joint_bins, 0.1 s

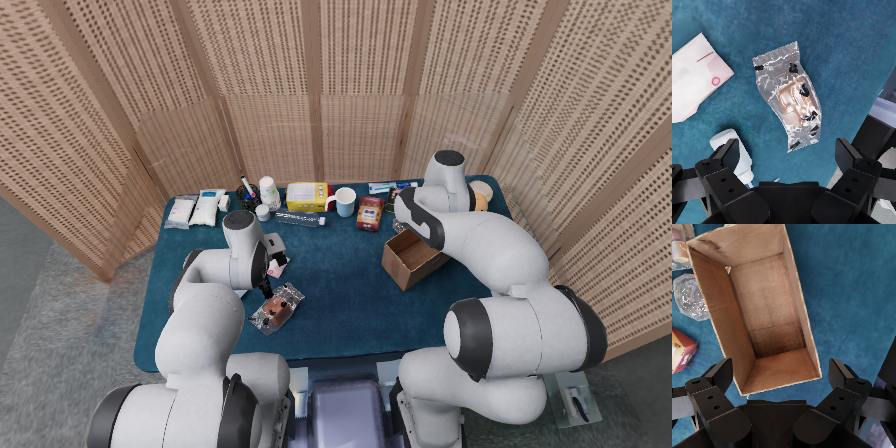R joints 2 -18 -4 -145 -3 126 27, 423 -270 260, -1 -2 -100, -95 -30 1, 85. L joints 3 -36 -8 -168 -6 131 20, 302 228 203, -2 0 -100, -90 -43 2, 85. Camera -181 17 1224, 56 -1 -83, -4 -100 -1

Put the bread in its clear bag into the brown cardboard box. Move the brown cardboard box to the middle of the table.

129 137 126 133 129 132 119 255 128 133 124 124 125 138 117 255
